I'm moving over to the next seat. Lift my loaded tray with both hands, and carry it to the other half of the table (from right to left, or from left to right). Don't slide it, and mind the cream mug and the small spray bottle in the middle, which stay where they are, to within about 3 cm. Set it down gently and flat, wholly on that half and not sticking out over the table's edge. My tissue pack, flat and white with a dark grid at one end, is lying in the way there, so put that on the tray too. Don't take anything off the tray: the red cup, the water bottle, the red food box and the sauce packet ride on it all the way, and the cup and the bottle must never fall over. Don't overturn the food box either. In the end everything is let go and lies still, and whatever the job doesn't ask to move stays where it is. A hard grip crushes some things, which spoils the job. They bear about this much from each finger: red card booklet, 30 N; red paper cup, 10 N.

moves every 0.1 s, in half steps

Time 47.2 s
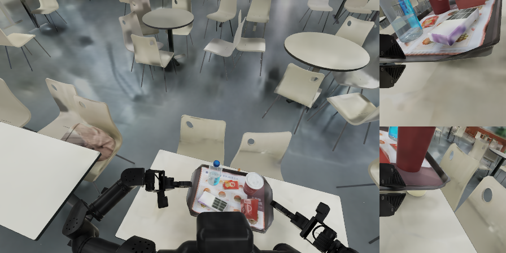C549 R600752338457552574562576482010e615710211 L495751366578558524437576516010e392703298

R465496512500496500491 L469500507
R465496512 L469500507500498500490
R466496514 L469500507
R465498512 L469500507
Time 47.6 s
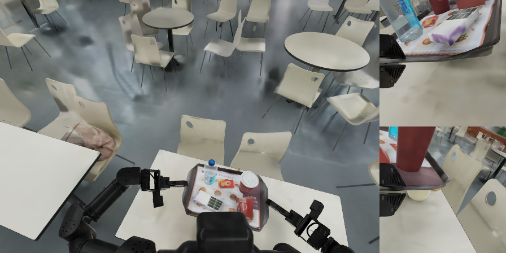C549 R595752340456552573563576483010e616711212 L490752367577558524437576516010e390701296

R467498511 L469500507
R465496512502496502491 L469498507500498500490
R466496514 L469498507
R466496514 L469498507
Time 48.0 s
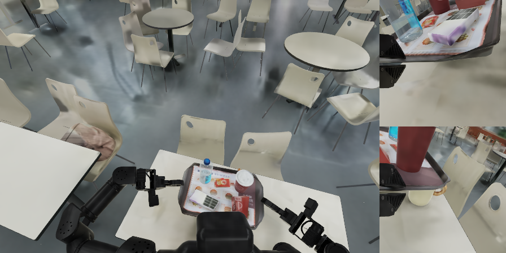C549 R589752343455552573562577484010e616713214 L484752368577558525437576515010e389699295

R465496512 L469500507500498500490
R467496511e510502511 L471498507
R467498511500496500491e512502512 L471500507
R465498510 L468500505
